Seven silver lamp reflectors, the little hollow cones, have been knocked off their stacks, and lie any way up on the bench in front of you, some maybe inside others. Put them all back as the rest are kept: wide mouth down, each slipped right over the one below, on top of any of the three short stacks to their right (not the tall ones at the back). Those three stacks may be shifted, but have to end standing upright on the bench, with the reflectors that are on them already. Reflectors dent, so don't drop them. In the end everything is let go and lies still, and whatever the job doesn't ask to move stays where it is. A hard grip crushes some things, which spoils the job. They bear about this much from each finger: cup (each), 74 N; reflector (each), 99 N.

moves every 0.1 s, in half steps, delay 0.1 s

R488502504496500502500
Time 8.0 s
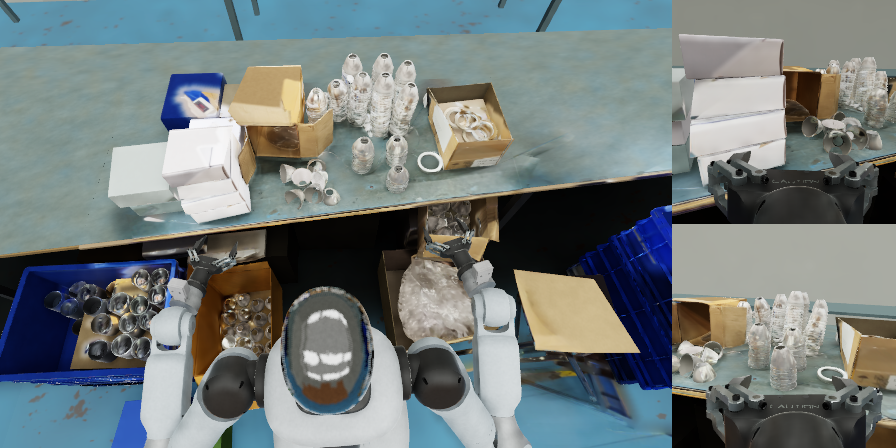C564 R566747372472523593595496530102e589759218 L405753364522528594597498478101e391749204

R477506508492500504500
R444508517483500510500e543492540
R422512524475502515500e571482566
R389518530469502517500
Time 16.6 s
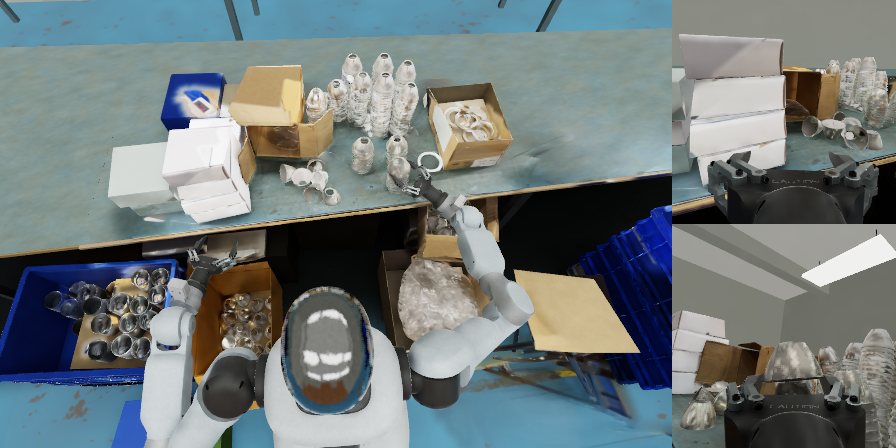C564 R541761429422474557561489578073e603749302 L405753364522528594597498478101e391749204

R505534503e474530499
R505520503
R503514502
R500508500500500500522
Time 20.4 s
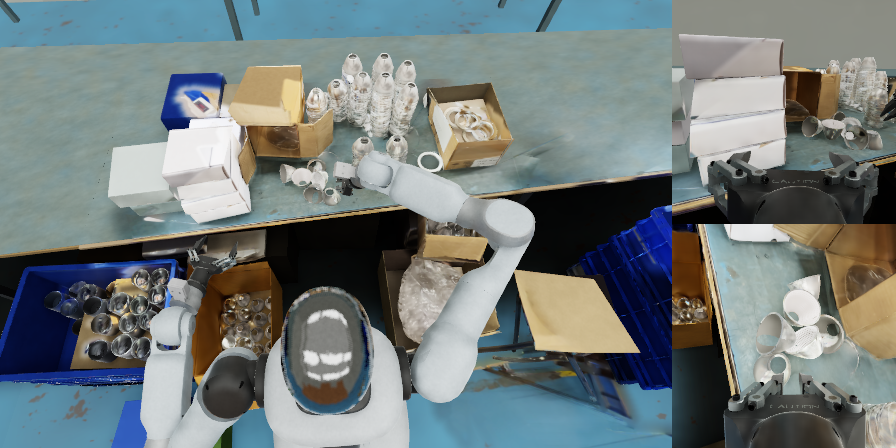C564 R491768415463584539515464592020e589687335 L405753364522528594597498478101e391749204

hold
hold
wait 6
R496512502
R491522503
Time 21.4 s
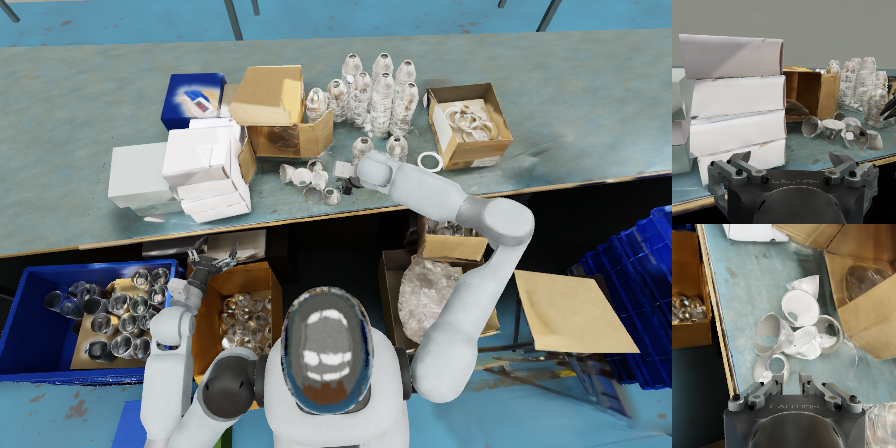C564 R490768416463584540516463592020e588687336 L405753364522528594597498478101e391749204

R484542509e473496515
R481552514e464494521
R485550519
R485544521
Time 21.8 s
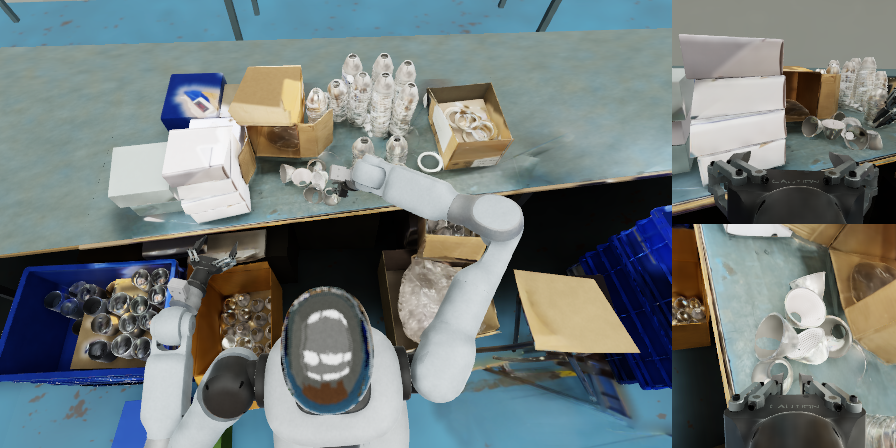C564 R486776419463584540515463592020e583687339 L405753364522528594597498478101e391749204

R491536513
R496526509e474484509
R498512506500502500480e482478505
R503504502499500497480
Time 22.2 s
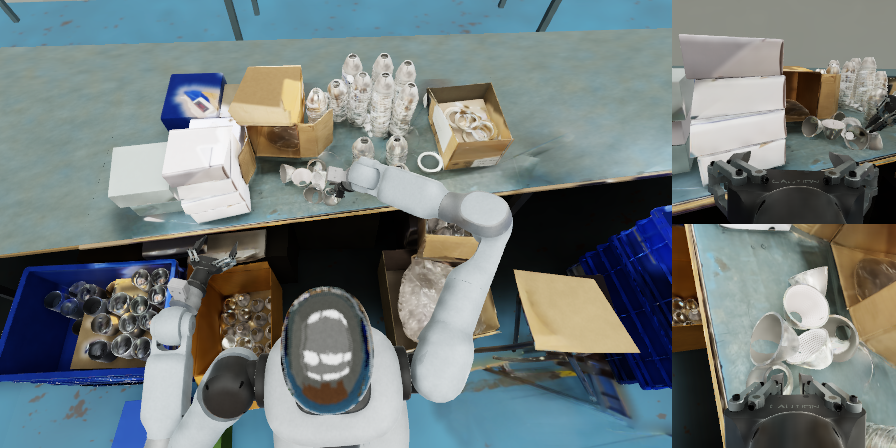C564 R484781421463584539516464592013e579687341 L405753364522528594597498478101e391749204

R504502501499500497488
hold
hold
hold
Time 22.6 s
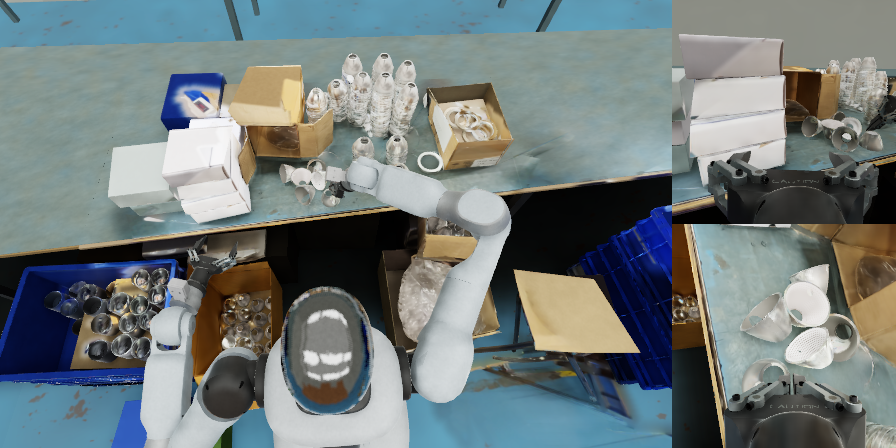C564 R484781421464585539515464592004e578686341 L405753364522528594597498478101e391749204

hold
hold
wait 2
R505488496
R512474494
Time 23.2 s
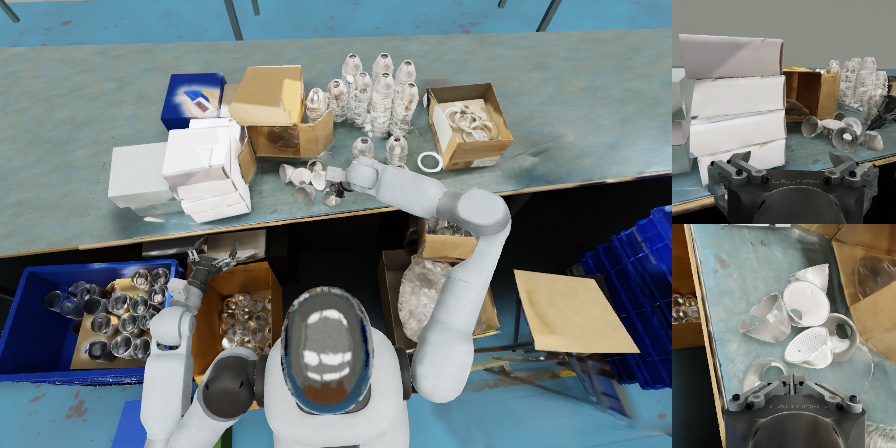C564 R485781421464585539515464592004e579684340 L405753364522528594597498478101e391749204

R525436493
R535408492e531430466
R554368513505500503496e535416453
R567346529505500503496
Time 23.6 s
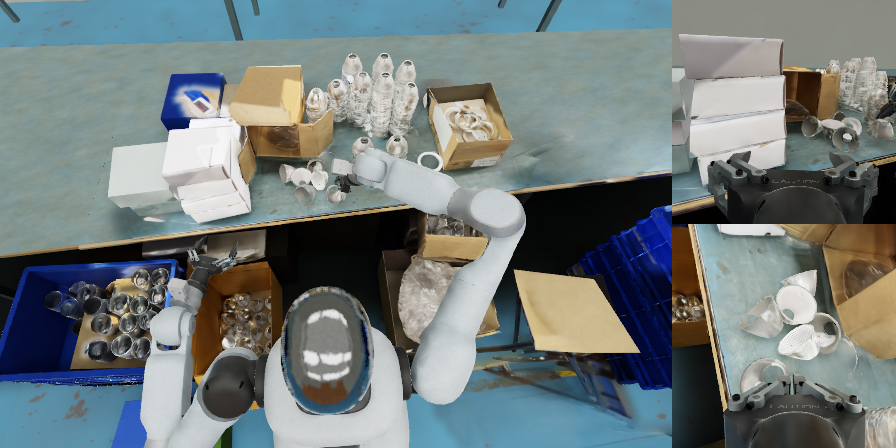C564 R492765420464585539515464592004e583676336 L405753364522528594597498478101e391749204

R577354565507502505496
R572372593508502506496
R570424609508502506496
R563458619510502507496
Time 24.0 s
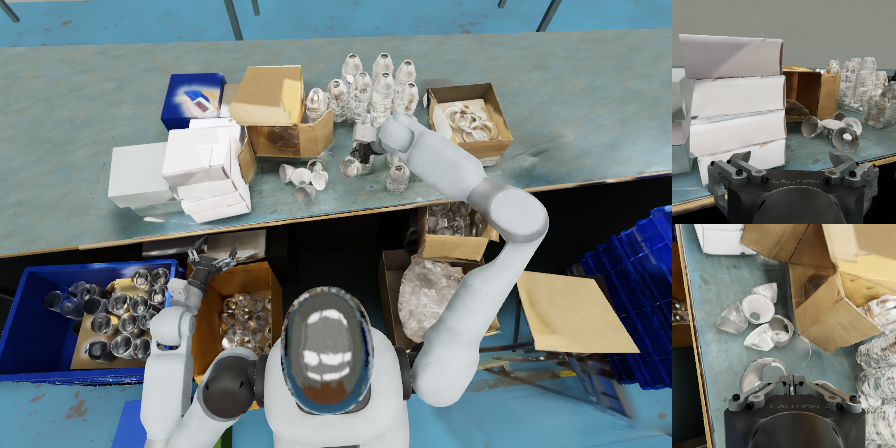C564 R506740435460581543516460590004e585668331 L405753364522528594597498478101e391749204

R553496602507502505496
R549508587505504503496
R531510558
R520508538
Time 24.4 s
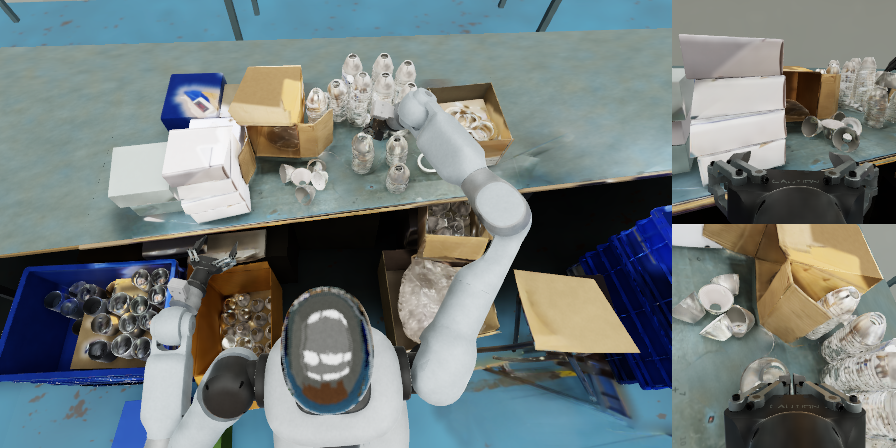C564 R515740452459579546518458589004e580671336 L405753364522528594597498478101e391749204

R507504517
R503502507e502512504
Re506510502
hold
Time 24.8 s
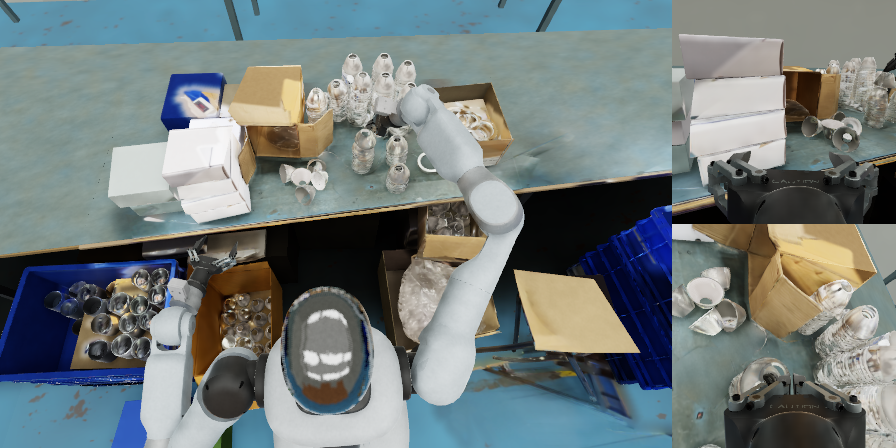C564 R515741454459579546518458589004e579673337 L405753364522528594597498478101e391749204

hold
hold
R499510502
R498518503
R495528507
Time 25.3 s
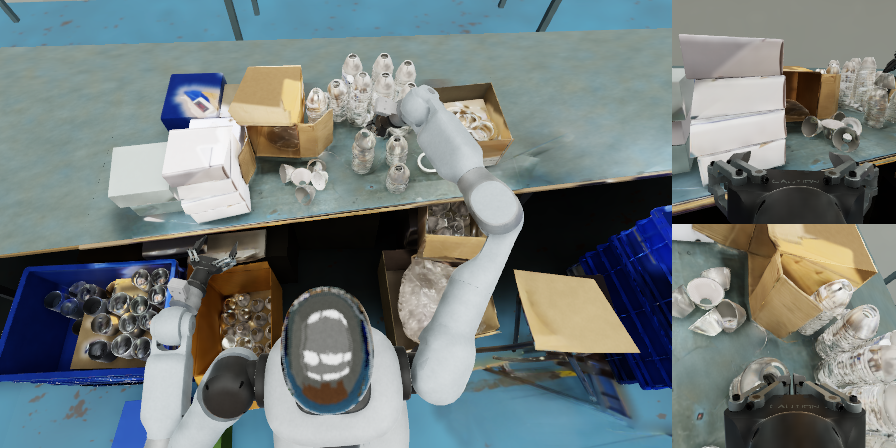C564 R516742454459579546518458589004e579675338 L405753364522528594597498478101e391749204

R493532507
R492532504
R492528504
R495518504
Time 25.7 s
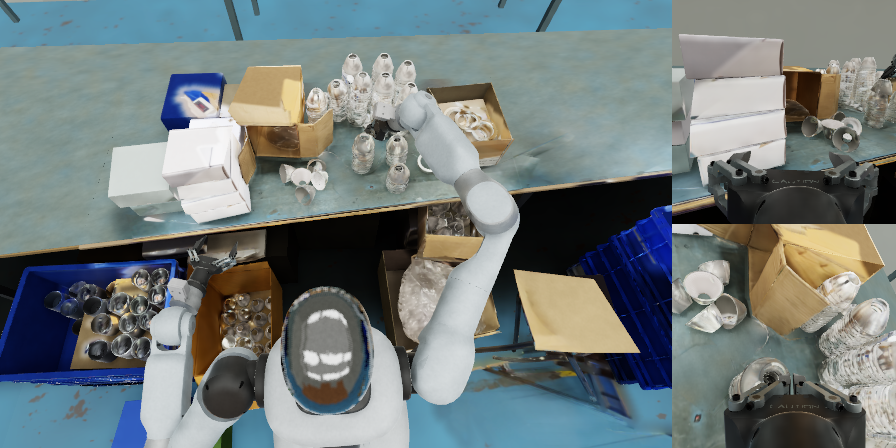C564 R515748456459579546519458589004e578677339 L405753364522528594597498478101e391749204

R496512502
R497504501500498500517
R497502501500498500517
R497500501501500498514
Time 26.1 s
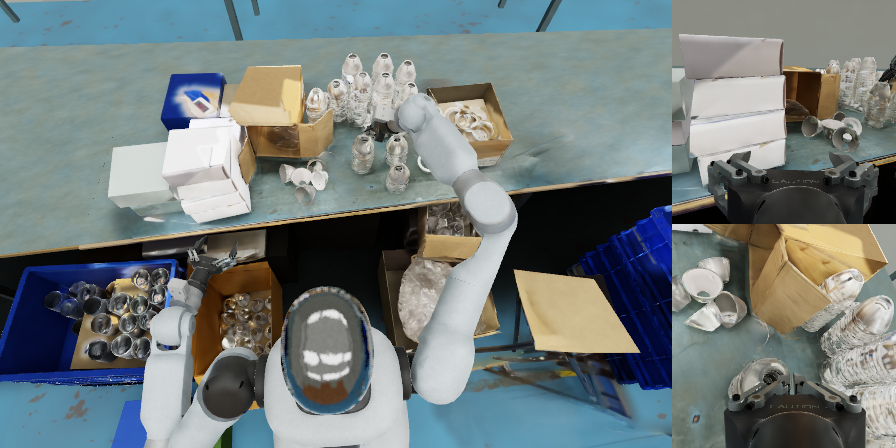C564 R515749456459579546518458589016e578678339 L405753364522528594597498478101e391749204

R496502499501500498505
R494502498
hold
hold
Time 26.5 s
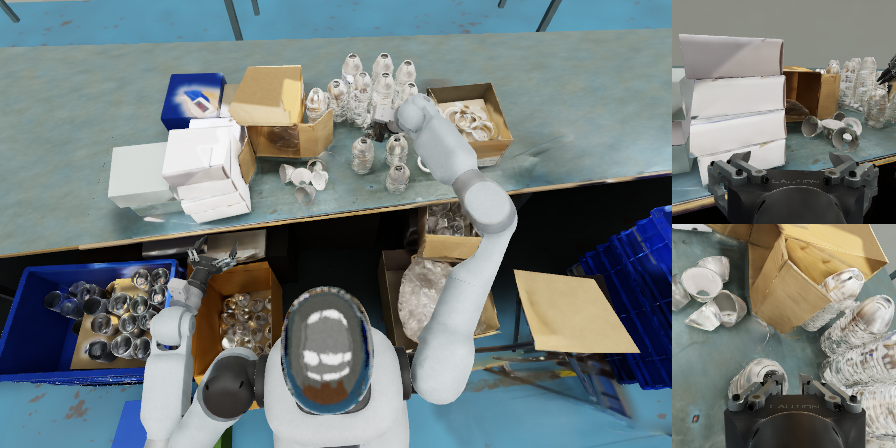C564 R515750456459579546518458589020e578678339 L405753364522528594597498478101e391749204

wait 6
R505490496
R508482491
R513470485
R515466479
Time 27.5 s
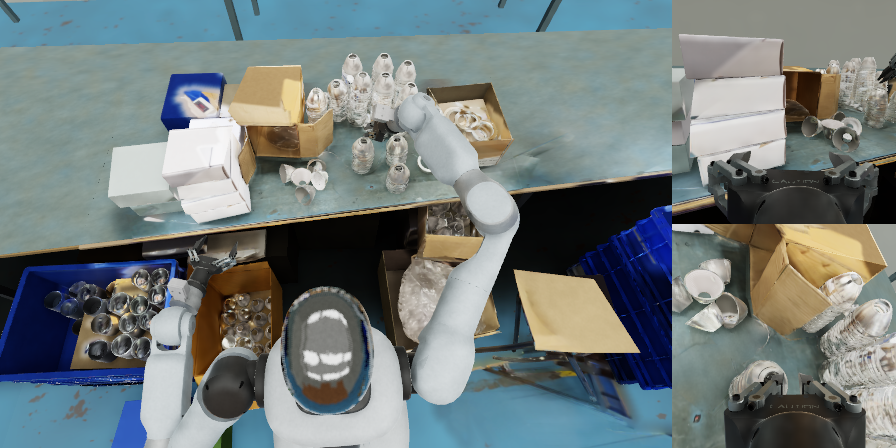C564 R515747454459579546518457589020e579676338 L405753364522528594597498478101e391749204

R490488476501504503500
R468516476501508506500
R430552464502510508500
R409570459502512508500
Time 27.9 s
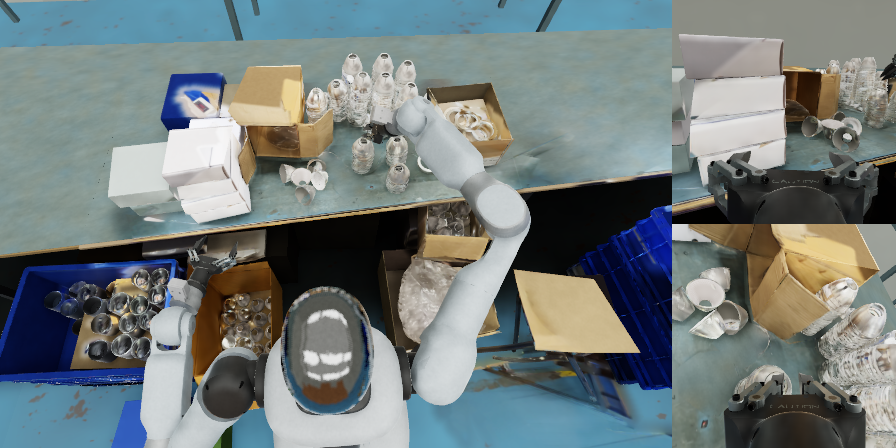C564 R510746451460576552525455586020e582677336 L405753364522528594597498478101e391749204

R393586448500512510500
R387586449501514513500e494564520
R401578453499512512500e486560520
R415568458499508509500
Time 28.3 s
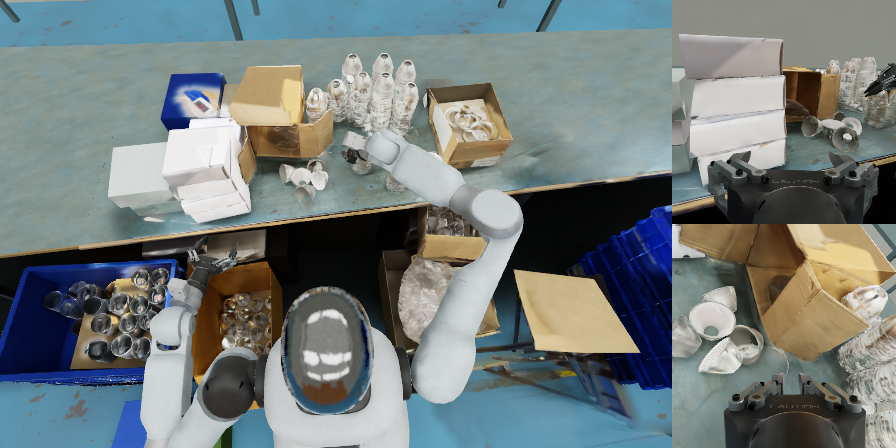C564 R490762443460572557538456582020e582685339 L405753364522528594597498478101e391749204

R445542474501506506500
R465530481
R487516491
R496508495e494490501
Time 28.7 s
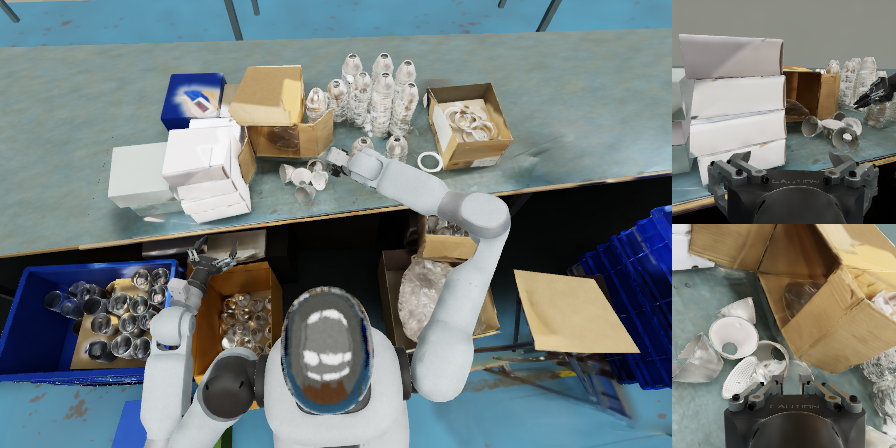C564 R482768440460570559541456580020e579690341 L405753364522528594597498478101e391749204

R501504498e496488499
hold
hold
hold
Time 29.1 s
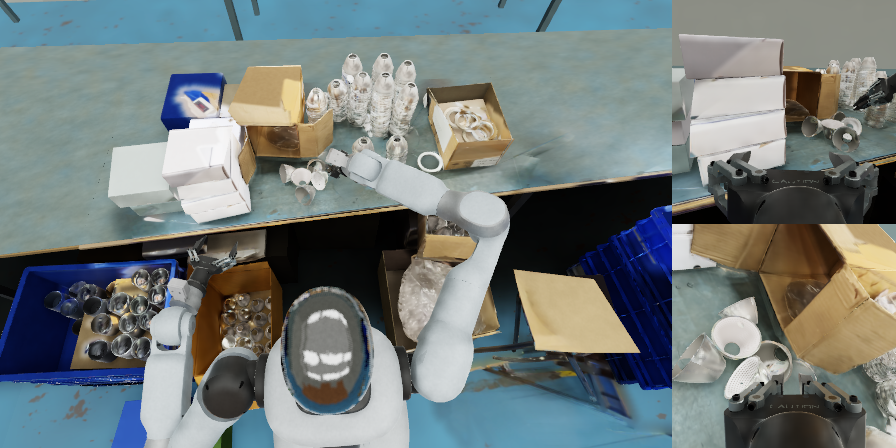C564 R482768439460570559541456580020e578690342 L405753364522528594597498478101e391749204

R495510507
R491518513501498498500
R486532524
R484540533501498498500e456504518
R484542533e453506519
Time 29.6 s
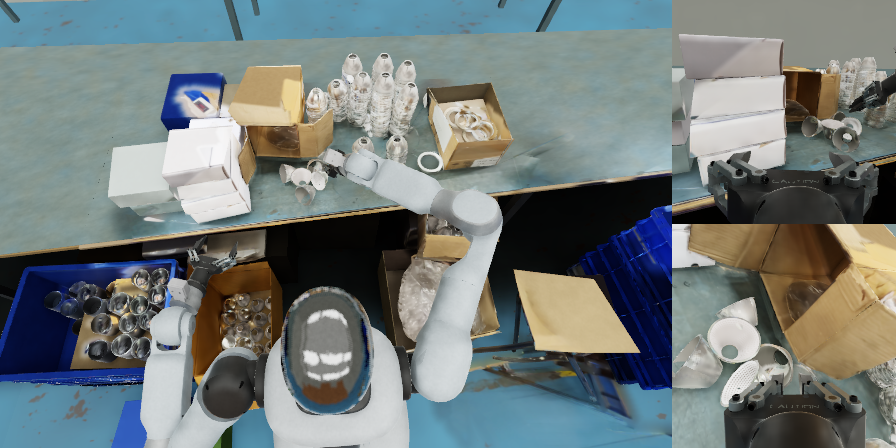C564 R478773443459570558539456581020e573691344 L405753364522528594597498478101e391749204

R490538532
R495524525
R497520515
R502510508501502498480
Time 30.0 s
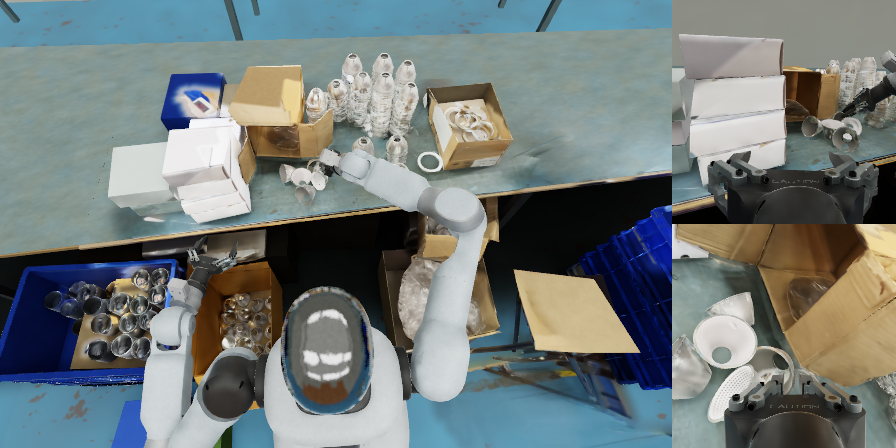C564 R476778448459570559539455581020e567693346 L405753364522528594597498478101e391749204

R501506503501500498480
R503504499498500499488
hold
hold
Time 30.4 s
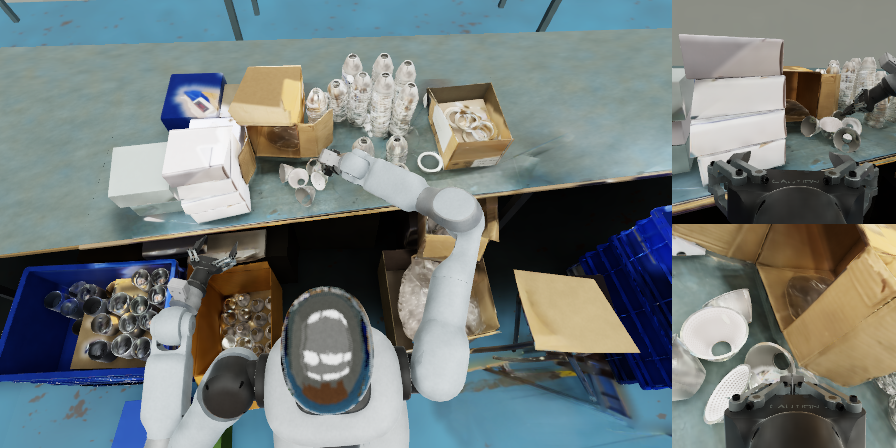C564 R476779448460570559539455580002e566693346 L405753364522528594597498478101e391749204

hold
hold
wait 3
R500488500 L510502507498504506500
R500474500 L518502513495506514500
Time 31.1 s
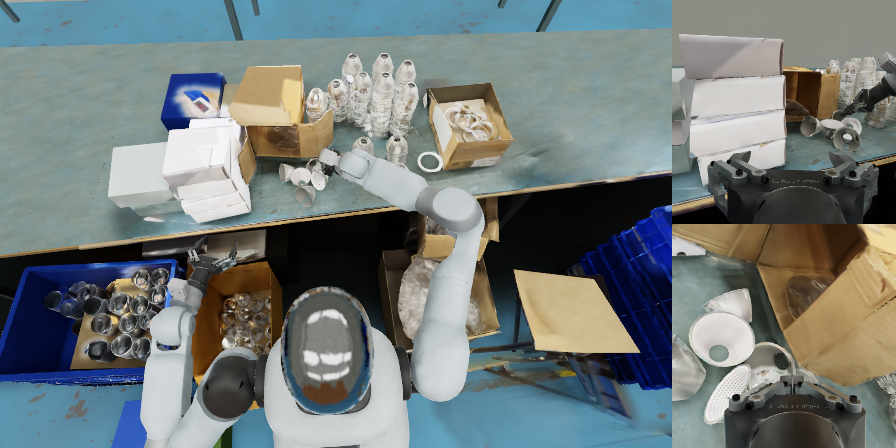C564 R476778448460571558539456581002e567692346 L405753365522528593597499477101e387747207

R499436502 L543504530492516529500e410450552
R498404503 L564504544490526542500e375422589
R504392501509496501499 L588508559489540555500
R513402492514494500499 L600508567486548563500
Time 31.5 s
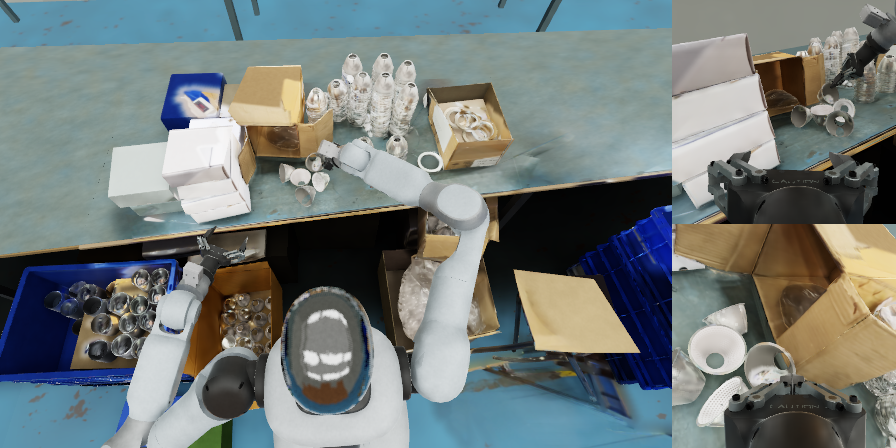C564 R476764448460570559538454580002e570686344 L418754373528541587588524460101e369730225

R532438471528486495499 L599512571487554564500e379266725
R544460457540480491499 L596514572488558562500e444178746
R554488435548476487499 L594518575490562561500e526188744
R554490425556474485499e593496443 L592516581491566562500e588250728
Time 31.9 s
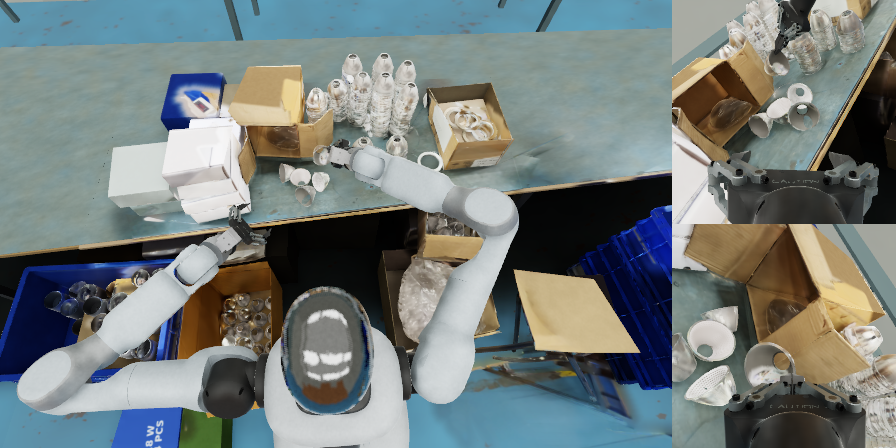C564 R486754442457555572525431568002e583681337 L439756387538561569550549429101e357689266

R543500423559474482499 L597512584496570555493e615332699
R533506428558478479499 L596506586499570548493
R513514436559482478499 L589506586500572539494
R504522445562486477499e512554504 L592500588501574534500
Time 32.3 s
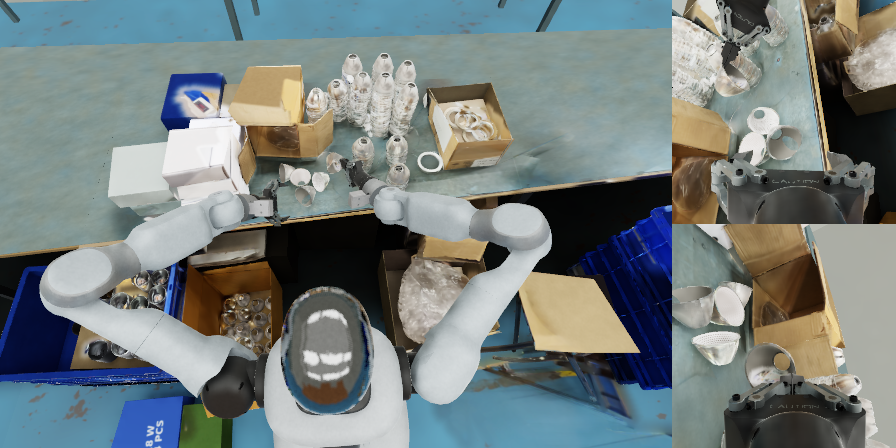C564 R495753431451526584504405532002e594685331 L461760400545578544487554417095e379659303

R490534452559490478499e490572522 L586502591502574528500
R484540460559496478499 L593498591506576523500
R473536469551498479499 L575500586506564516500
R473534479544500482499 L567496575505556511500
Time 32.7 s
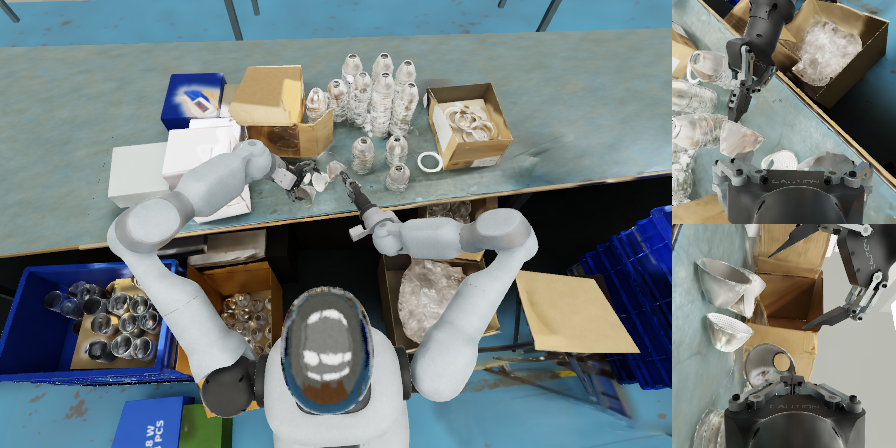C564 R492759423450498586487401490002e591696335 L480762413548586518437548438095e401661326

R481520489530500489499 L541494557504536505500
R488518492517500493499 L525492541503520502500e525552534
R496502499509500497499 L510494521502508501500e500536514
R494496501 L506496509
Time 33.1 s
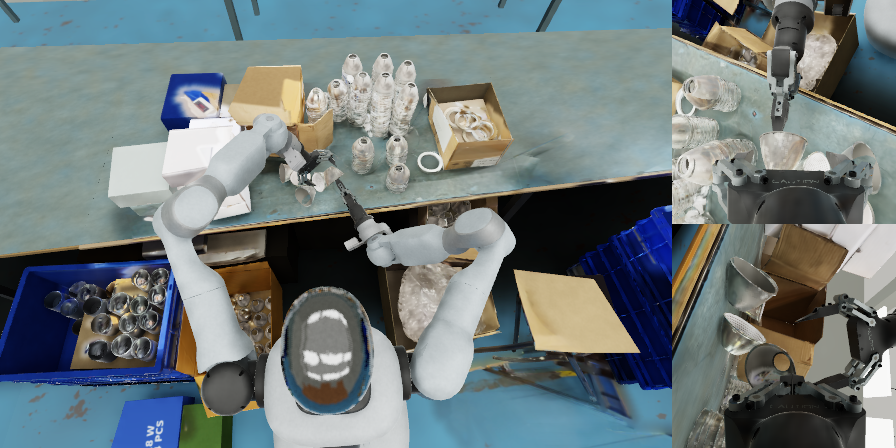C564 R489763421449488585481405475002e584703339 L487762420548587510425546452095e412669335

R501490503 L499496504
R500494500
R500494500
R500494500
R500496500
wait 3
L506508502501504503500
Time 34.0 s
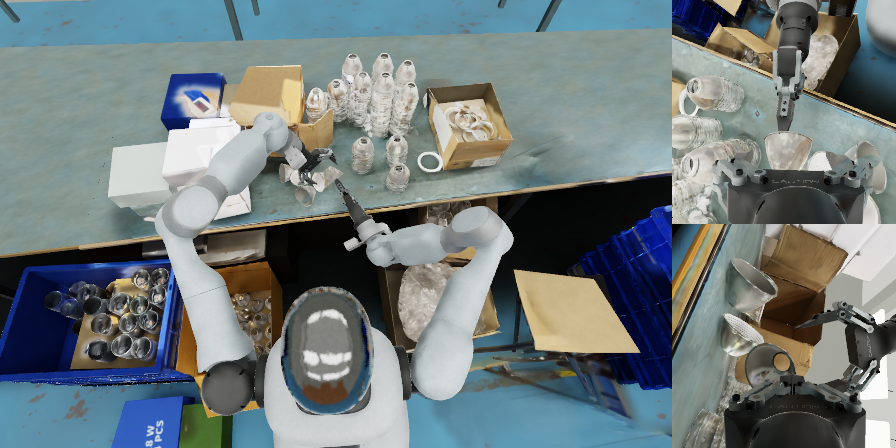C564 R489762421449487585481405475002e583702340 L486761421548587510426547452095e413671336

L512518504501506506500
L524534504501506506500
L529544503501506506500e512544518
L525546503e503552517
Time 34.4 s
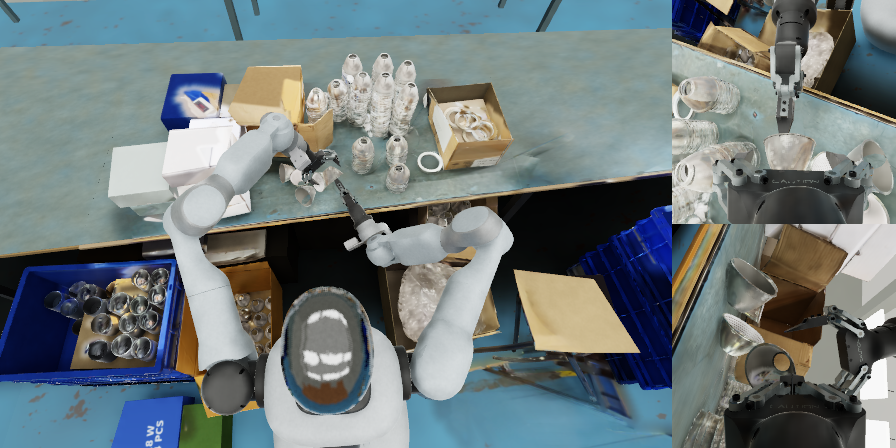C564 R489762421449487585481405475002e583702340 L489768422544589509421543456095e415674338

L527536504
L515522506
L515516503
L509508501500500500463e495518504
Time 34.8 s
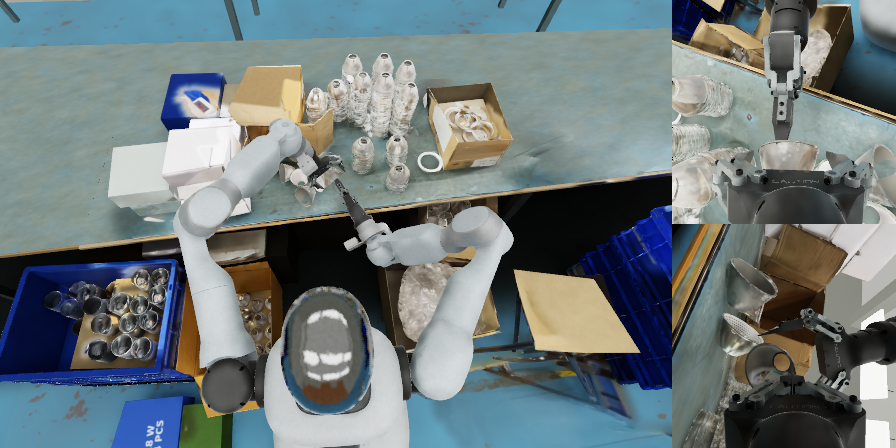C564 R489762421449487585481405474002e583702340 L493773422545589508422544456095e416680340

L504504501500500500463e493516503
L503498502501500498472
L497502501500500500484
L497502501500500500484
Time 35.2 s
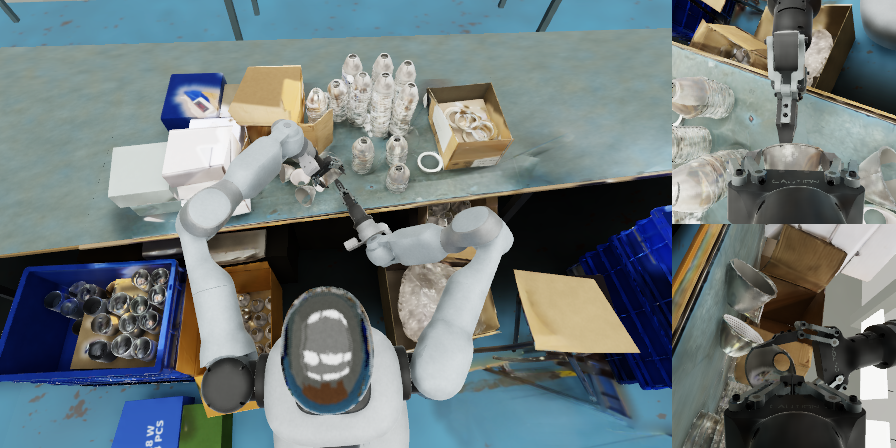C564 R489762421449487585481405475002e583702340 L494773422545589509422544456075e416682341

L497502501500500500484
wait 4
R502500501500500500521
R502500501500500500521
R502500501500500500517
R500502500500500500505 L503498499
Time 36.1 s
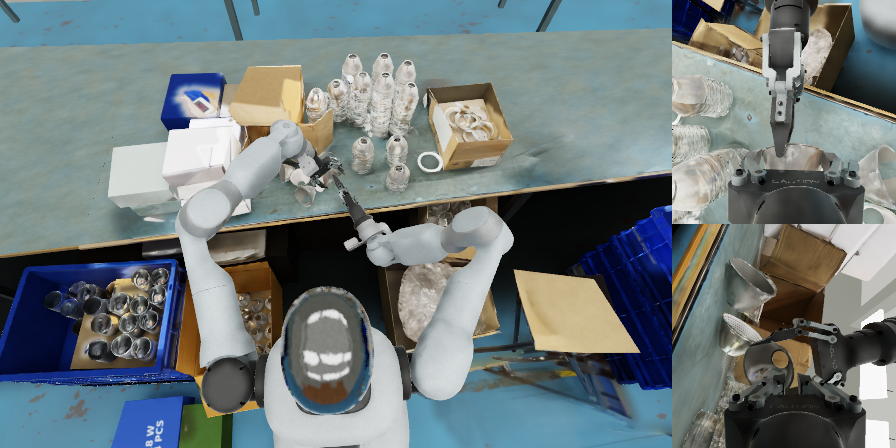C564 R489762421449487585481405474020e583702340 L493774422545589509422544456075e416682341

L503498499
L503498499
hold
R505502489
R512504479
R535504456496498499500
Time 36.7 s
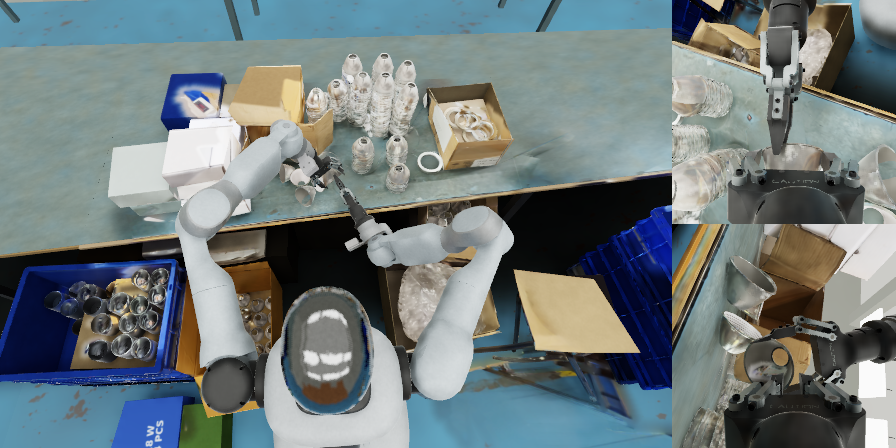C564 R491762420450487585481405474021e585699339 L493774422545589509422544456075e415683341

R554500440491494499500e538450477 Le490516500
R584490449482490495500e561410454 L507486505507506500490e487514498
R592478462476484493500 L511474512513510499490
R614460479471482492540 L525446524527524499490
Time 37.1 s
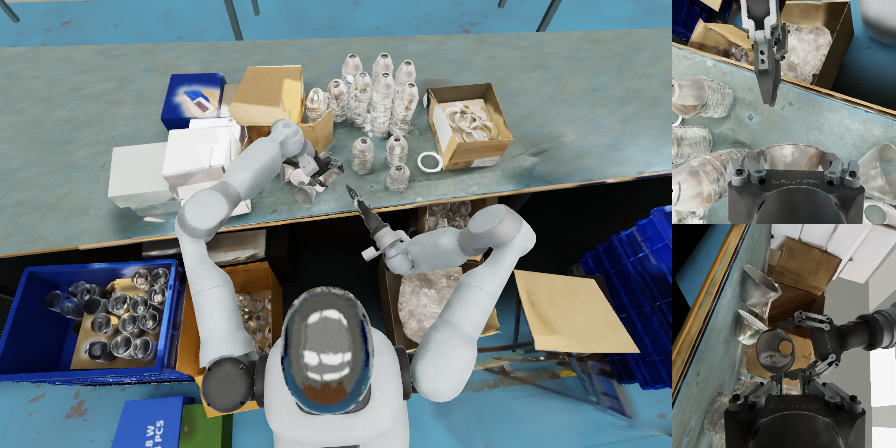C564 R505761410443498582480403484021e593685330 L494772424545589511420546461075e414682340

R622458485466480489540 L534424536542536500490
R632448492467480487540 L544406545555548504490
R634446493469480488540e561420370 L550406551565554508490
R638448498471482490532e554452379 L556424553569556513490e502486497
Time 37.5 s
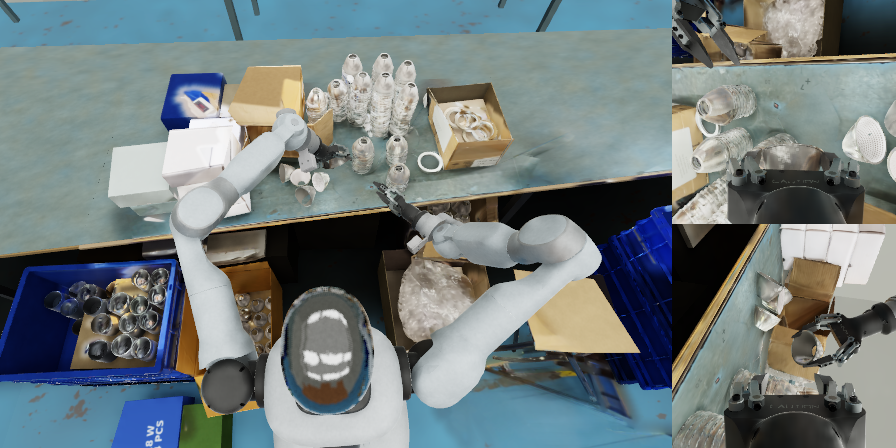C564 R529754405430523568474404506073e604663310 L501755434549582529413549508075e415677339

R638448501470482491520 L560448551571556517490e509494501
R619452504475484490507 L562480550571552520490
R605460507480486491500e518500464 L557502551571550524490
R569476502486490493500e525518471 L549522541559542524490
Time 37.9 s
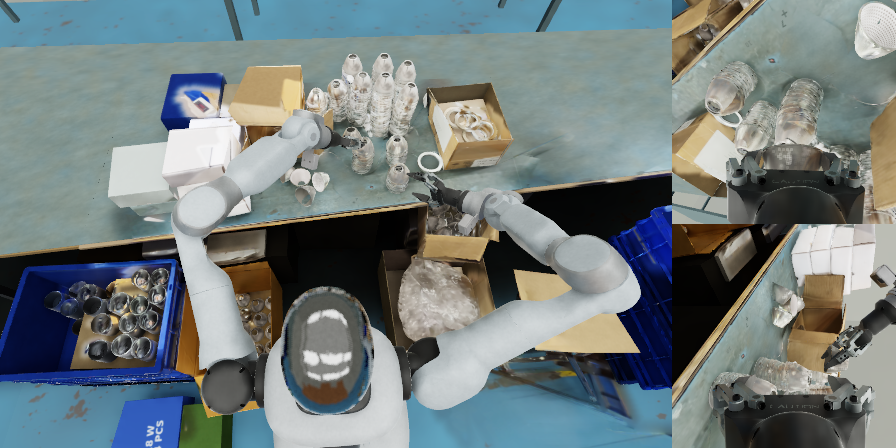C564 R551746403424540551466409522093e610657297 L512748446553568550422517560075e417676339

R549478510495496497500 L541532536551532521490
R517488504 L525524527536520515490
R508496503 L517518514520512509490
Re511512491 L510502510511506505490
